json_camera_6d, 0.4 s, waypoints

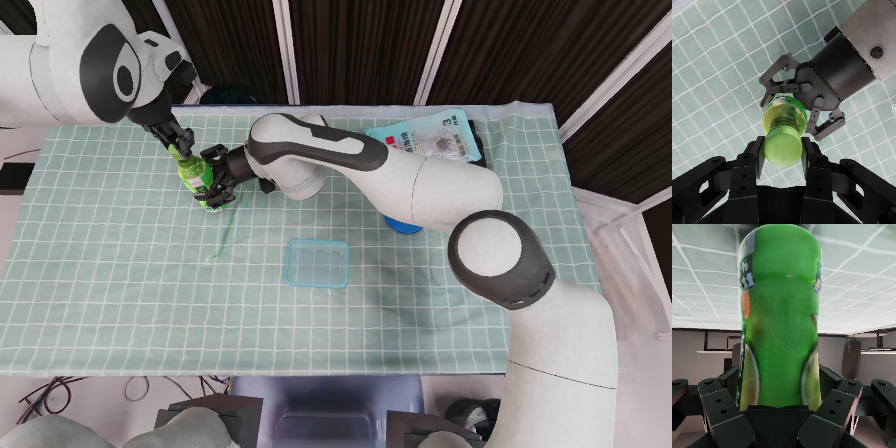R -318 -89 812, -92 33 23, 23 91 -35, 52. L -302 -147 676, -2 38 93, 86 48 -18, 32. Camera 831, 2 -37 -93
{"right": {"position": [-0.318, -0.089, 0.812], "rotation": [0.320, 0.268, 0.909, 0.235, 0.907, -0.351], "gripper": 0.052}, "left": {"position": [-0.302, -0.147, 0.676], "rotation": [0.509, -0.794, 0.333, 0.861, 0.477, -0.178], "gripper": 0.032}}

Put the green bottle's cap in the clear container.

{"right": {"position": [-0.318, -0.087, 0.811], "rotation": [0.316, 0.274, 0.908, 0.235, 0.905, -0.355], "gripper": 0.014}, "left": {"position": [-0.303, -0.147, 0.669], "rotation": [0.505, -0.796, 0.334, 0.863, 0.475, -0.172], "gripper": 0.000}}
